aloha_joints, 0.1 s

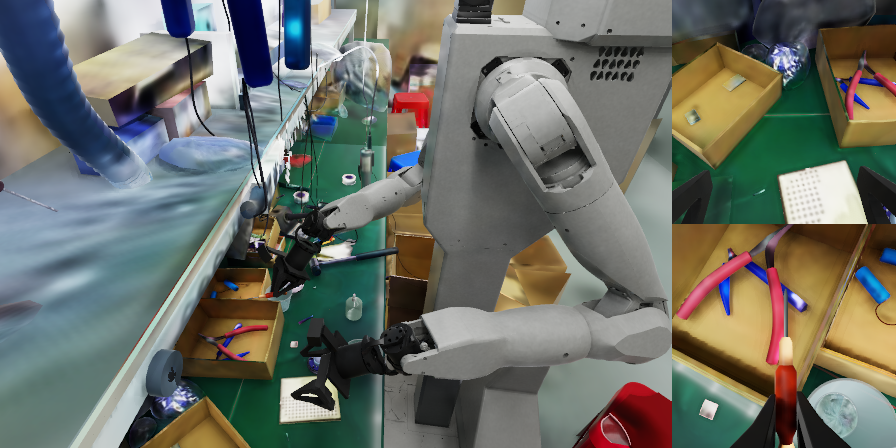R joints -17 -14 54 100 -59 -50 -42, 493 153 107, 50 38 -78, 51 -86 -9, 13. L joints -39 9 28 -126 15 32 18, 360 427 174, 87 1 -50, 1 -100 0, 89. Camera 228 883 840, 12 -82 -56, -99 -15 0
[-0.689, 0.165, 0.482, -2.208, 0.256, 0.550, 0.322, 0.99, -0.302, -0.245, 0.950, 1.737, -1.023, -0.867, -0.740, 0.14]

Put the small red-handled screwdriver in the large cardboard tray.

[-0.689, 0.165, 0.482, -2.208, 0.256, 0.550, 0.322, 1.00, -0.384, -0.166, 0.970, 1.627, -1.056, -0.889, -0.760, 0.00]
